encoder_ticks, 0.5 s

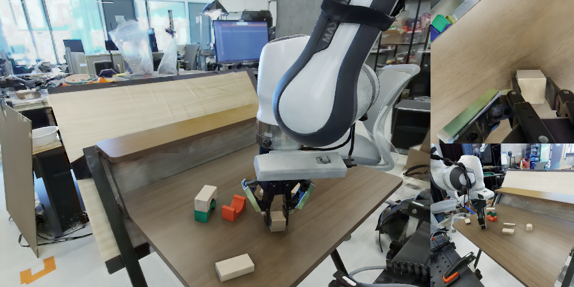R joints 4 34 3 -128 -7 162 46, 526 76 21, 0 0 -100, 54 84 0, 34. Camera 227 426 369, 77 -53 -37, -58 -81 -4
2098,2433,2077,595,1964,3894,2574,34

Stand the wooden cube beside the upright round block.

2067,2385,2075,594,1988,3849,2572,0
